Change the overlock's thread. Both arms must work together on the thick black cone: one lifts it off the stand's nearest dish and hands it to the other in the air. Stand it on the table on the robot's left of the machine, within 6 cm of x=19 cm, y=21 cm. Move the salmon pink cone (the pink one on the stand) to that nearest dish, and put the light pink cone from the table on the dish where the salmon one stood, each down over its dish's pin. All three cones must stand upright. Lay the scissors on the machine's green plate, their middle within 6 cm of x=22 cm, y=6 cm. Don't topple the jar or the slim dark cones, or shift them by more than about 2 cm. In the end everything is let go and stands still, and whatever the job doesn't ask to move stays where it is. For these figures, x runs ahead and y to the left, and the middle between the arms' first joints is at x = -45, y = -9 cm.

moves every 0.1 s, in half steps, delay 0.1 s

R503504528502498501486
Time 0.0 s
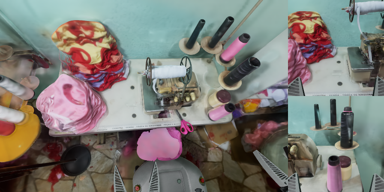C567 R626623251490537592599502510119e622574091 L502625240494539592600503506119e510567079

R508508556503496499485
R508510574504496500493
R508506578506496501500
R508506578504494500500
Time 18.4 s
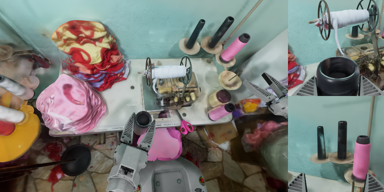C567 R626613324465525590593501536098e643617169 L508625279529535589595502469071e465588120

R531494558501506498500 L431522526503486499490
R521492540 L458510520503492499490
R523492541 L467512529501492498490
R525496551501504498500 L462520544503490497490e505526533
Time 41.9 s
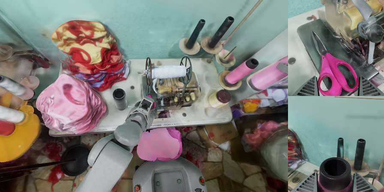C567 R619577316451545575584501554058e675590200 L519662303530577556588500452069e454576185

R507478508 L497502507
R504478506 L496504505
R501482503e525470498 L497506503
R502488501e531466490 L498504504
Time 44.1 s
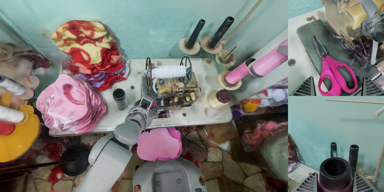C567 R623574334452546574584501554058e685571204 L518662304531576557588501452081e454576185

R511474553 L495496491
R511488564 L493492490
R512484576 L492490490
R507472553 L493496490
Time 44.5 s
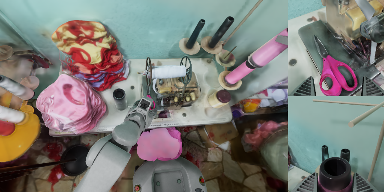C567 R627575346452546575584500554058e681569212 L517661303531576557588501452081e453575184

R505474553 L494496489
R508488565 L492492488
R508486574 L491490487
R503476552 L494494489
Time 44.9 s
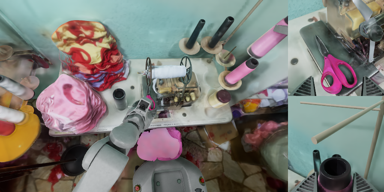C567 R629574358453546575585500553058e676566219 L516659302531576557588501452081e452574183

R499488550 L492492488
R501508562 L491488485
R501512571 L489488482
R496494547 L493494486
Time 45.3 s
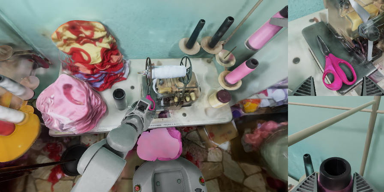C567 R631577369453546575585500553058e669564226 L515656300531576557588501452081e451573181

R489510534 L492494483
R485540537 L491488481
R484550535 L489488480
R484532526 L487488475
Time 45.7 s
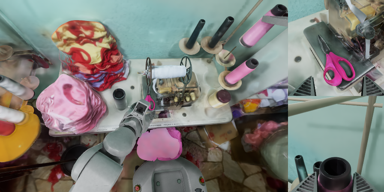C567 R630583376452545576585500553058e663563231 L514654297531576557588501452081e449571178

R486526522 L485484469
R489526515 L484486467
R490524508 L486486467
R494526504 L486484467
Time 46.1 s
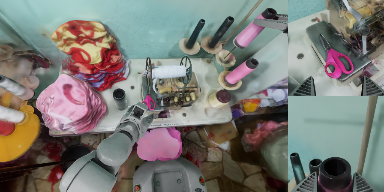C567 R629588379452544576585500553058e659564233 L511650292530576557588501452081e447567173

R494534499 L486484467
R495536498 L486486467
R495536498 L488486468
R496540498 L488486468
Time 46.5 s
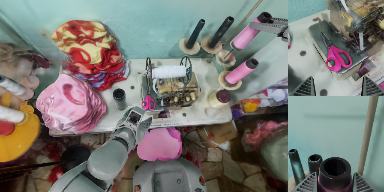C567 R629594379452544576584500554058e658567232 L508646287530576557588501452081e445563168

R496546498 L490488469e497496468
R496562498 L493494473e500508471
R496570498e476524500 L497504472
R496566498e475522502 L496500479
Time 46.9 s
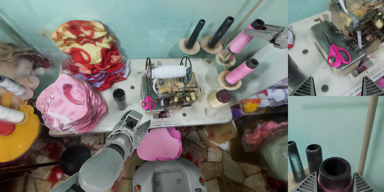C567 R629604380453545576585499553058e657570232 L506643283530576558588501452081e444561163

R490544498 L498500486
R492532499 L499500487
R494528499 L499498488e500508489
R495530498 L499498487e501510487
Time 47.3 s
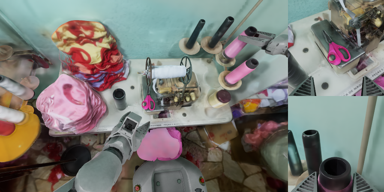C567 R629611380452544576585500553058e654573232 L505642282530576558588501452081e444561161

R493526497 L500500489
R493522497 L500500491
R493520497 L499500493
R495516498 L501500494
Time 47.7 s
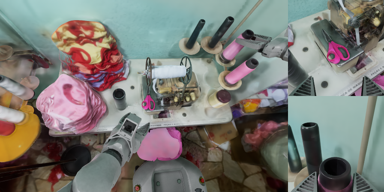C567 R629615380452544576585500553058e652574232 L505642281530576557588501452081e444561160

R494514499 L499498493
R494514499 L497496492
R492510499 L499498488
R492506499 L500500489
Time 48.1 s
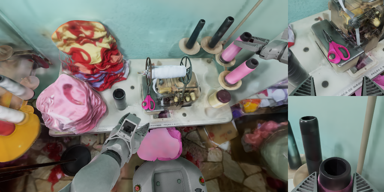C567 R629617380452544576585500553058e651574232 L504641280530576558588501452081e444561159

R494504499 L502502490
R495504498 L501500494
R495502498 L502500495
R495502498 L502500496
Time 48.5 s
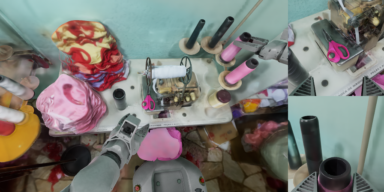C567 R628618380452544576584500553058e651574232 L505641280530576557588501452081e444561159

R496502498 L502500496
R496502498
hold
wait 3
R500500500500500500530
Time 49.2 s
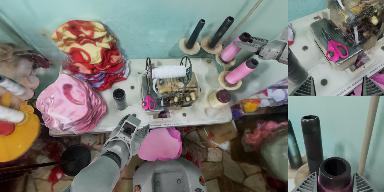C567 R628618379452545576584500554058e651574232 L505641279530576557588501452081e444561159

R500500500500500500530
R500500500500500500528
R500500500500500500506
hold
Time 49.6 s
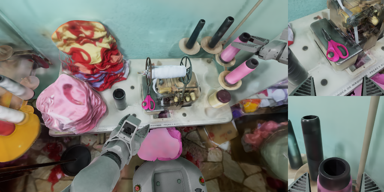C567 R628618379452544576584500554086e652575231 L505641279530576557588501452081e444561159

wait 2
R513484482
R524468461
R552454438
R563450423
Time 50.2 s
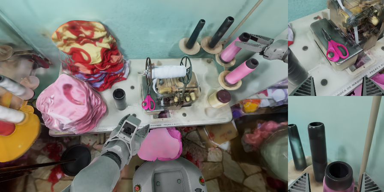C567 R630611373451544575584501555087e661576225 L505641279530576557588501452081e444561159

R568446417
R567448416
R557460432
R547470444
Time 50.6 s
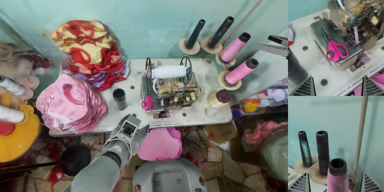C567 R641599358451544575584500555087e676576213 L505641279530576557588501452081e444561159

R528486471
R518498490
R507500499
R504498500
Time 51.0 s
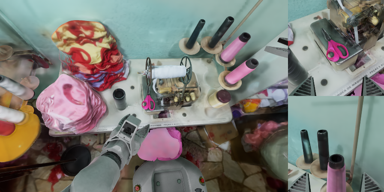C567 R643597354451545575584500554087e680575208 L505641279530576557588501452081e444561159

R506498501
R506496501
R505496502
Re494504504
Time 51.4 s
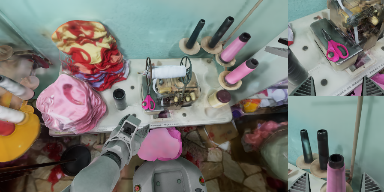C567 R644597354452545575584500554087e681575208 L505641279530576557588501452081e444561159

hold
R496504498
hold
hold
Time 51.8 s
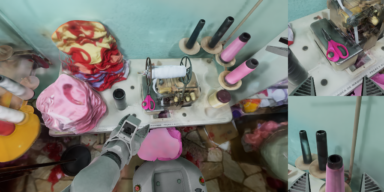C567 R644597354452544576584500554087e680575209 L505641279530576557588501452081e444561159

hold
hold
hold
hold
hold
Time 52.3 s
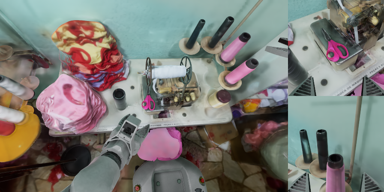C567 R644597354452545575584500554087e680575209 L505641279530576557588501452081e444561159

hold
hold
hold
hold
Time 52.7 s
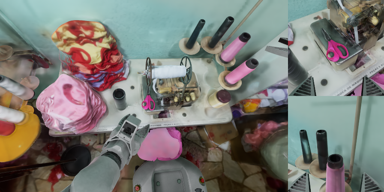C567 R644597354452545575584500554087e680575209 L505641279530576557588501452081e444561159

hold
hold
hold
hold
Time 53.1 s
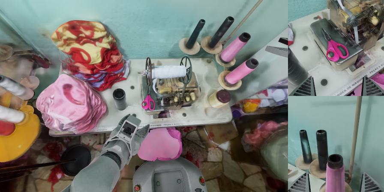C567 R644597354452545575584500554087e680575209 L505641279530576557588501452081e444561159

done
